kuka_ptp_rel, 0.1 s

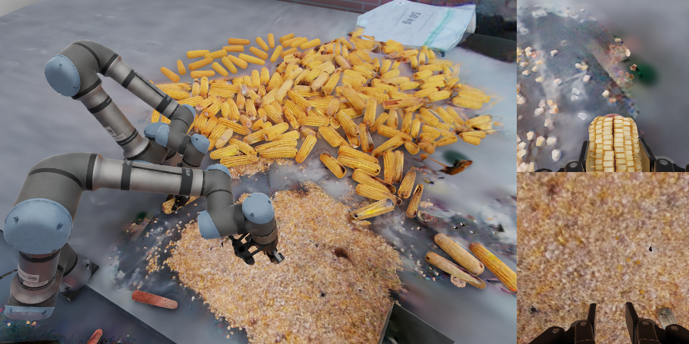R joints -58 -119 -80 -63 95 151, 658 -20 169, 7 14 -99, -87 49 1, 33. L joints -78 -68 -153 -74 65 -223, 175 89 49, -28 -50 -82, -87 49 0, 50. Camera 833 -496 1114, -28 62 -73, 91 41 0

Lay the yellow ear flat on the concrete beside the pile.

R: GRIP(32.7)
L: PTP_REL {A1 -0.09, A2 0.68, A3 0.65, A4 -1.30, A5 -0.03, A6 -0.09}
L: GRIP(9.8)
